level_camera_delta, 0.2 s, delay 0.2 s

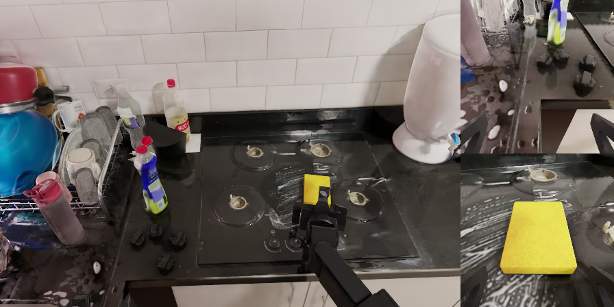R 233 824 628, 16 40 90, 99 0 -17, 96. L -301 767 329, -3 34 94, 100 0 3, 99. Camera 854, -2 69 72, 100 3 0

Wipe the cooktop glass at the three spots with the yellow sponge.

R501508508500500500501 L500500500
